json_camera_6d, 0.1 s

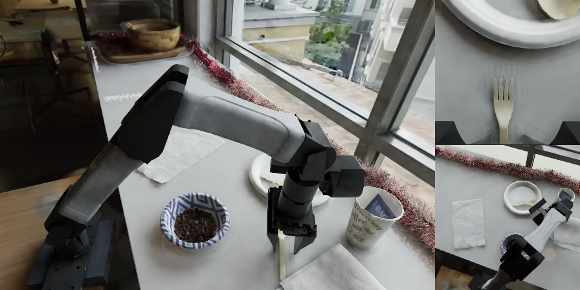R 140 212 561, 0 70 71, 99 10 -10, 39. Camera 507, 4 -82 -58
{"arm": {"position": [0.140, 0.212, 0.561], "rotation": [0.145, -0.703, 0.696, 0.989, 0.101, -0.104], "gripper": 0.039}}

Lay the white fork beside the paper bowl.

{"arm": {"position": [0.140, 0.212, 0.561], "rotation": [0.145, -0.703, 0.696, 0.989, 0.101, -0.104], "gripper": 0.035}}
